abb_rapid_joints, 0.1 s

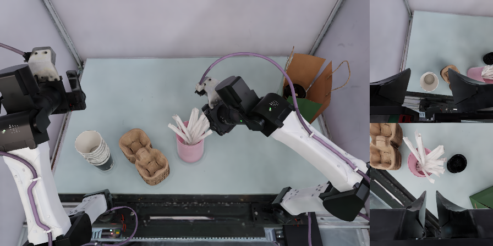R joints 48 77 86 -58 1 0, 221 -65 281, 46 47 -76, 73 -68 2, 21. L joints 14 62 99 -69 6 5, 240 350 405, 85 9 -52, 10 -99 0, 83. Camera -171 7 957, 50 3 -86, 1 -100 -3
T_ROB_R: MoveAbsJ [48.2,76.9,85.8,-58.4,1.5,0.0], vmax, fine, tool0;
T_ROB_R: g_MoveTo 20.5;
T_ROB_L: MoveAbsJ [14.0,61.8,98.7,-68.6,6.3,4.7], vmax, fine, tool0;
T_ROB_L: g_MoveTo 83.2;

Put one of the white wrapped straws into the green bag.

T_ROB_R: MoveAbsJ [50.1,76.7,84.8,-57.3,0.0,-0.1], vmax, fine, tool0;
T_ROB_R: g_MoveTo 21.1;
T_ROB_L: g_MoveTo 84.2;
